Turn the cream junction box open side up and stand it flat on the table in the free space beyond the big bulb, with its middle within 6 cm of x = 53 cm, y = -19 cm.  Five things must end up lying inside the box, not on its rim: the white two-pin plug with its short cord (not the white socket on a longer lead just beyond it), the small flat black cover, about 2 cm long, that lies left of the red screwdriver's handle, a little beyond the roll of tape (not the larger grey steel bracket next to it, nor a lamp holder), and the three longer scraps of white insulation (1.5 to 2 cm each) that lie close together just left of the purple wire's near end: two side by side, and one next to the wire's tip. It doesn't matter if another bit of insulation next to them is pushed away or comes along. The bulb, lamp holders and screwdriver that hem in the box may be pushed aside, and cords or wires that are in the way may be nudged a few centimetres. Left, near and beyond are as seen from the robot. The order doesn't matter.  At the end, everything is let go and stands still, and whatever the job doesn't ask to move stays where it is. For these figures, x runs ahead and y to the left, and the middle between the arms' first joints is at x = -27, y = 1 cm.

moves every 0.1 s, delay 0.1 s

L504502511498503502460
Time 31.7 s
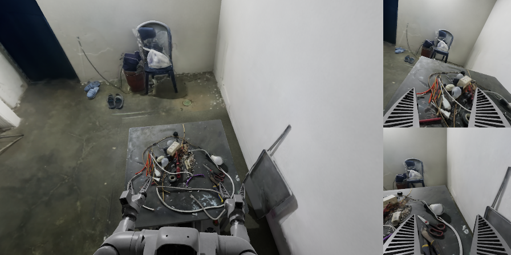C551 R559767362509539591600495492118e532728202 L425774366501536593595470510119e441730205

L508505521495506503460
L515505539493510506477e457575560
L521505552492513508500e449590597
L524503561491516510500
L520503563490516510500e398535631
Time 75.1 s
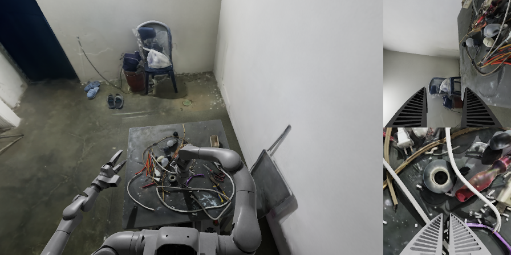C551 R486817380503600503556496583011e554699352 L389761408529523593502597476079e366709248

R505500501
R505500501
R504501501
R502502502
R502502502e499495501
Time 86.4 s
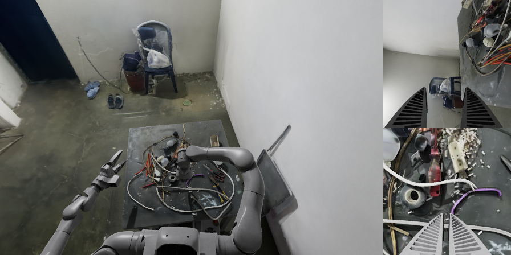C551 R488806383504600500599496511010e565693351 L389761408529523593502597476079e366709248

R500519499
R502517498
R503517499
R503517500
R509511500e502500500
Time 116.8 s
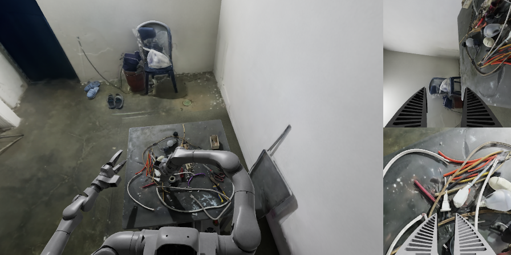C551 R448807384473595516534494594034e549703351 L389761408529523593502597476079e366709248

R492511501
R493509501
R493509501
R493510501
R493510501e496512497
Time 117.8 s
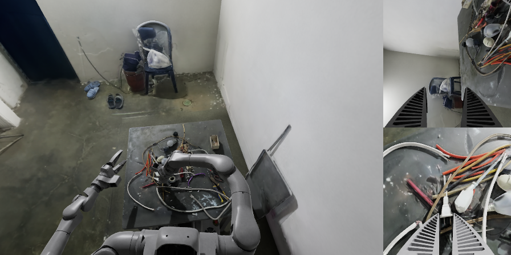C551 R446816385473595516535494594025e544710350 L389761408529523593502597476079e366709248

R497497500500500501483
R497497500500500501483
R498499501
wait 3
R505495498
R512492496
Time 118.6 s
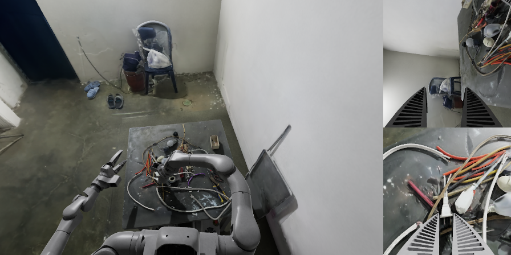C551 R446815385472595516534494594025e545709350 L389761408529523593502597476079e366709248

R520490494498500495490
R526490492497501490490
R524483493497500490490
R522476494497500491490
R525467508500506496490
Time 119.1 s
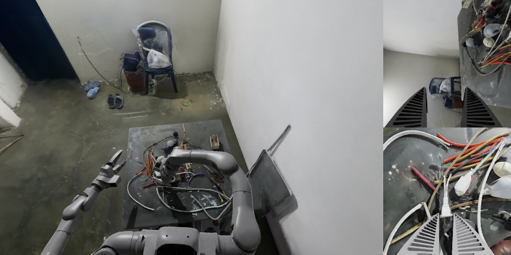C551 R455809381483598511534495594025e547704351 L389761408529523593502597476079e366709248

R528461523504511501490
R538465534506514504490
R541469539507516505490
R545480541507517506490
R546488543507517506490e550509488
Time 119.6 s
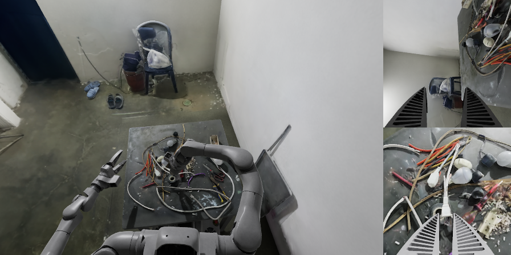C551 R472794394483596523553489584025e563696351 L389761408529523593502597476079e366709248

R549494543506517506490e546514485
R550500541506517505490
R550499541506517505490
R549497542506516506490
R550497543506516506490
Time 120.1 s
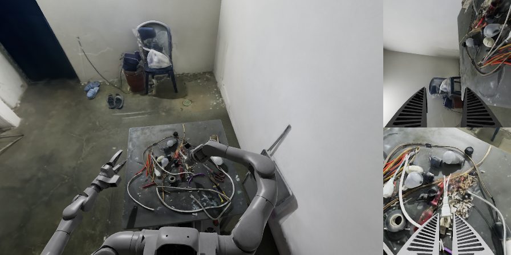C551 R496790415483591539576487564025e583701343 L389761408529523593502597476079e366709248

R548498541506517506490e524517482
R548498541506517505490e519519483
R551504539505517505490
R551502540506517505490
R550499541506516505490
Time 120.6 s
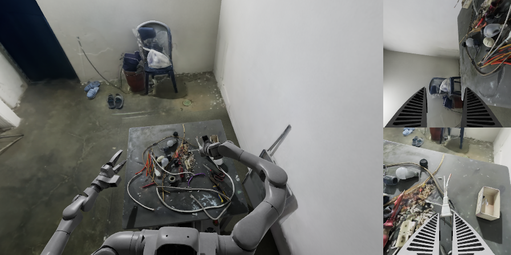C551 R520788437488584554592489538025e594707334 L389761408529523593502597476079e366709248

R548499540506516505490
R547500540506516505490
R537509531504511504490e499517495
R528518523502507502490e495518497
R519528510500503501490
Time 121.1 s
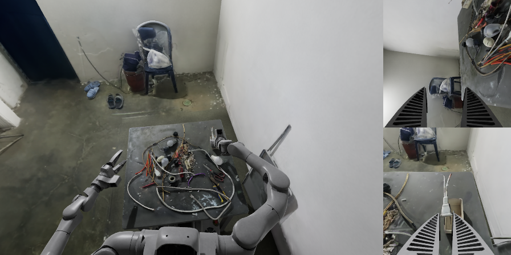C551 R544790456497577564599494513025e596713331 L389761408529523593502597476079e366709248

R510525507
R505515503
R502509499
R500504499
R500503499
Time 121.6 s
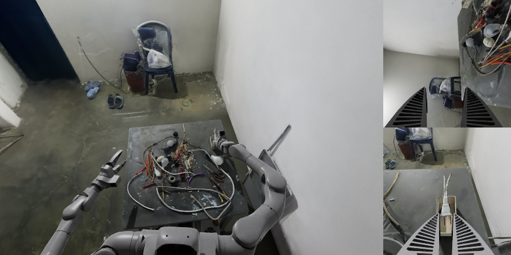C551 R546795459496576564599495512025e595716330 L389761408529523593502597476079e366709248

R500503499
R501503499
R500502499
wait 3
R500509500
R500518500499501500490
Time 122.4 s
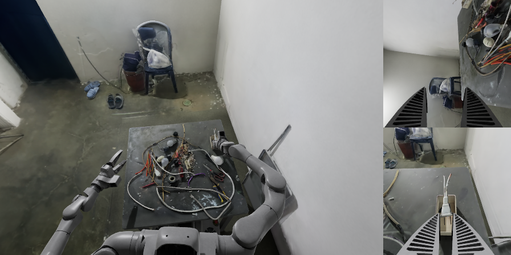C551 R547796459496576564599494512025e594717331 L389761408529523593502597476079e366709248

R499523499
R498521499
R499513499
R500505499
R500501500500501500514
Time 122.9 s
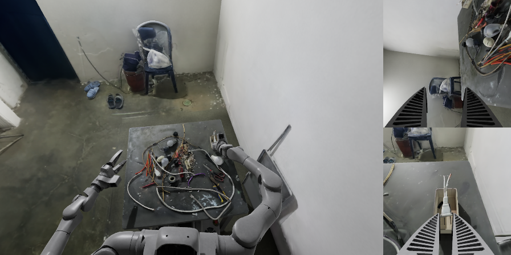C551 R546804458497577563599495511025e592719331 L389761408529523593502597476079e366709248

R500501500500501500507
R500501499500500500505
hold
hold
hold
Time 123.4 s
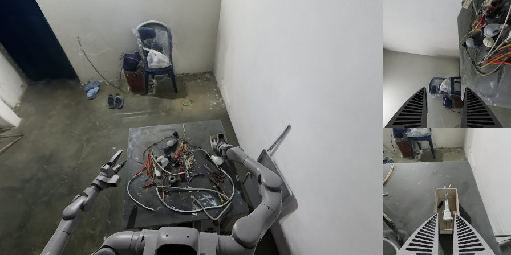C551 R546804459497577564599494511029e593719330 L389761408529523593502597476079e366709248

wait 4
R500490495
R501479491
R507464484500500500540
R512454479501501500540
R522456471501501500521
R529461465
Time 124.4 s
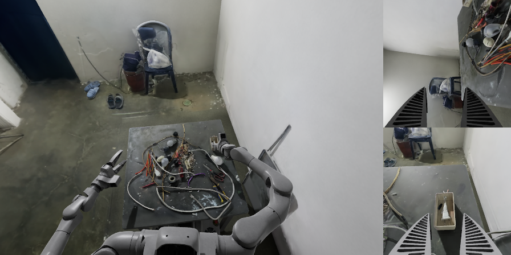C551 R549791450497577563599494511066e601714325 L389761408529523593502597476079e366709248

R531467466e529489464
R529470469e524491466
R523486473
R517490482
R508491492
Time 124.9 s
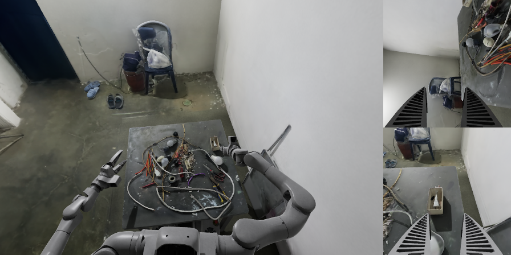C551 R561778434498577564599494511068e613709310 L389761408529523593502597476079e366709248

R502494498
R499496500
R498496500
R499496501
R499496501
R500497500
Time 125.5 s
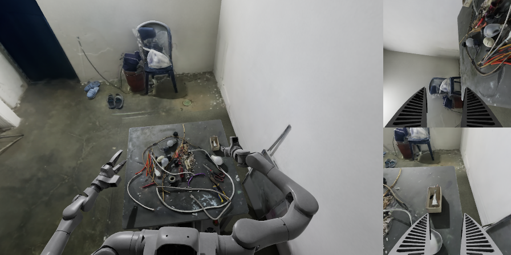C551 R562777433498577564599494511068e614708308 L389761408529523593502597476079e366709248

R500499500
hold
hold
hold
hold
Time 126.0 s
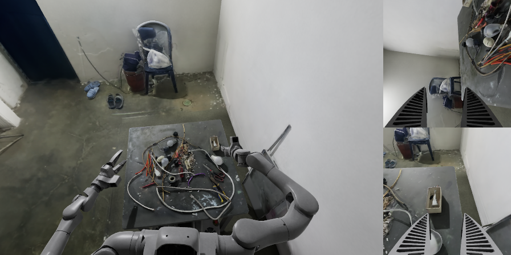C551 R562777433498577564599494510068e614708308 L389761408529523593502597476079e366709248

hold
hold
hold
hold
hold
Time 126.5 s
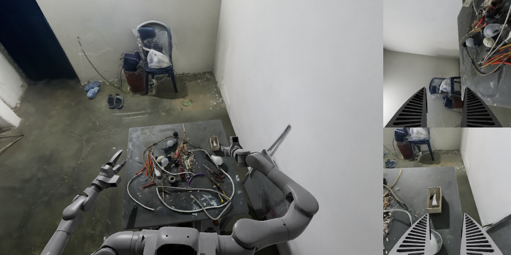C551 R562777433498577564599494510068e614708308 L389761408529523593502597476079e366709248

hold
hold
hold
hold
hold
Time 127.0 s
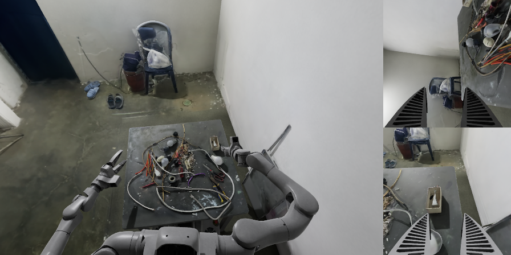C551 R562777433498577564599494510068e614708308 L389761408529523593502597476079e366709248

done
